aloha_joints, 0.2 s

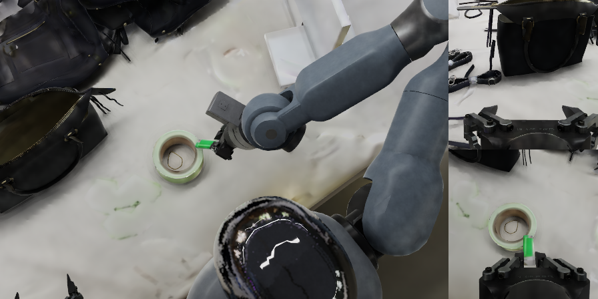R joints 54 35 -100 138 135 -22 50, 334 -117 129, 30 19 -93, 48 -88 -2, 18. L joints 108 -81 -73 -135 -13 33 46, 301 331 112, 79 -22 -57, -26 -96 1, 103. Camera 5 94 1455, 22 -16 -96, -58 -81 0
[1.890, -1.417, -1.281, -2.349, -0.233, 0.577, 0.795, 1.00, 0.942, 0.616, -1.754, 2.403, 2.349, -0.391, 0.871, 0.17]

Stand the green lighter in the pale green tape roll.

[1.890, -1.417, -1.281, -2.349, -0.233, 0.577, 0.795, 1.00, 0.933, 0.765, -1.691, 2.326, 2.503, -0.373, 0.914, 0.00]
